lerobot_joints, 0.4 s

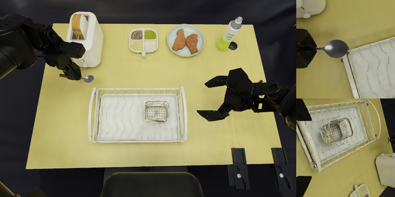R joints -56 -93 50 -136 -70 44 35, 367 -197 223, 20 60 -78, 93 -36 -4, 108. L joints 66 131 51 -78 28 5 -73, 499 302 141, -8 -11 -99, -96 28 5, 7. Camera 152 -2 870, 32 -1 -95, 0 -100 1
{"right_j1.pos": -55.6, "right_j2.pos": -93.5, "right_j3.pos": 50.5, "right_j4.pos": -136.1, "right_j5.pos": -70.5, "right_j6.pos": 44.2, "right_j7.pos": 35.2, "right_grip.pos": 100, "left_j1.pos": 66.4, "left_j2.pos": 131.5, "left_j3.pos": 51.3, "left_j4.pos": -78.4, "left_j5.pos": 27.9, "left_j6.pos": 4.7, "left_j7.pos": -73.1, "left_grip.pos": 6}

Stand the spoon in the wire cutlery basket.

{"right_j1.pos": -55.5, "right_j2.pos": -100.1, "right_j3.pos": 52.0, "right_j4.pos": -134.3, "right_j5.pos": -74.7, "right_j6.pos": 40.6, "right_j7.pos": 34.2, "right_grip.pos": 100, "left_j1.pos": 64.7, "left_j2.pos": 130.1, "left_j3.pos": 53.7, "left_j4.pos": -81.7, "left_j5.pos": 32.0, "left_j6.pos": 1.7, "left_j7.pos": -76.2, "left_grip.pos": 0}
